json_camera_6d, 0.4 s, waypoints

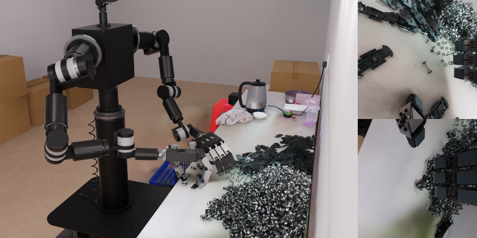R 52 255 1605, 0 98 21, -80 -12 58, 48, tips -109 -62 133, -112 -116 134, -89 -137 135, -65 -155 128. L 161 246 1895, 23 92 33, 84 -2 -54, 99, tips -109 49 141, -147 159 133, -122 180 133, -97 199 125. Camera 907, 0 -94 -34
{"right": {"position": [0.052, 0.255, 1.605], "rotation": [-0.594, 0.165, -0.787, -0.805, -0.123, 0.581], "gripper": 0.048, "thumb": [-0.109, -0.062, 0.133], "index": [-0.112, -0.116, 0.134], "middle": [-0.089, -0.137, 0.135], "ring": [-0.065, -0.155, 0.128]}, "left": {"position": [0.161, 0.246, 1.895], "rotation": [0.490, -0.401, 0.774, 0.840, -0.020, -0.542], "gripper": 0.099, "thumb": [-0.109, 0.049, 0.141], "index": [-0.147, 0.159, 0.133], "middle": [-0.122, 0.180, 0.133], "ring": [-0.097, 0.199, 0.125]}}

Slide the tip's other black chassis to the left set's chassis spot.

{"right": {"position": [0.051, 0.256, 1.608], "rotation": [-0.595, 0.164, -0.787, -0.804, -0.121, 0.583], "gripper": 0.048, "thumb": [-0.109, -0.062, 0.133], "index": [-0.112, -0.116, 0.134], "middle": [-0.089, -0.137, 0.135], "ring": [-0.066, -0.156, 0.128]}, "left": {"position": [0.171, 0.213, 1.904], "rotation": [0.466, -0.401, 0.789, 0.852, -0.036, -0.522], "gripper": 0.099, "thumb": [-0.109, 0.049, 0.141], "index": [-0.147, 0.158, 0.133], "middle": [-0.122, 0.179, 0.134], "ring": [-0.097, 0.199, 0.125]}}
